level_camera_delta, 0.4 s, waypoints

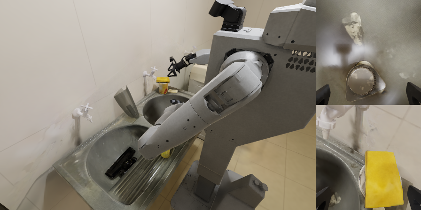R 92 535 1220, -78 61 14, 8 -12 99, 89. L 121 794 973, -8 82 57, 99 -1 16, 89. Camera 753, 0 58 81, 100 0 0

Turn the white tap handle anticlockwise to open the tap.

R456424429516504506501 L493427457514499503499
